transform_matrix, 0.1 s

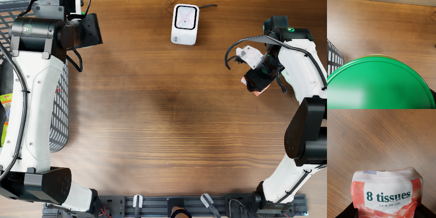R 365 -263 93, -2 3 -100, 66 -75 -3, 46. L 422 228 309, 58 5 -82, 9 -100 1, 68. Camera 30 29 904, 30 0 -95, -2 -100 -1
right matrix: 0.751 0.660 -0.016 0.365 0.660 -0.751 0.027 -0.263 0.006 -0.031 -1.000 0.093; gripper: 0.046
left matrix: 0.811 0.092 0.578 0.422 0.080 -0.996 0.046 0.228 0.579 0.009 -0.815 0.309; gripper: 0.068

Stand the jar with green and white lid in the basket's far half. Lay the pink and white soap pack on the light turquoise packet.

right matrix: 0.777 0.630 -0.014 0.373 0.630 -0.776 0.028 -0.286 0.007 -0.031 -1.000 0.094; gripper: 0.042
left matrix: 0.738 0.141 0.660 0.411 0.109 -0.990 0.089 0.257 0.666 0.007 -0.746 0.360; gripper: 0.063
